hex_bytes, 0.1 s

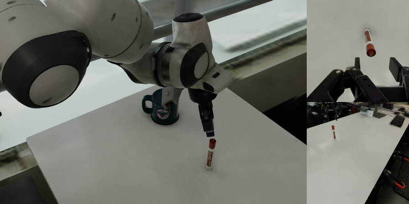R 159 712 755, 22 97 -2, 6 1 100, 51. Camera 891, 0 63 77, 100 0 0

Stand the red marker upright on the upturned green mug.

8028078A18008008006E1
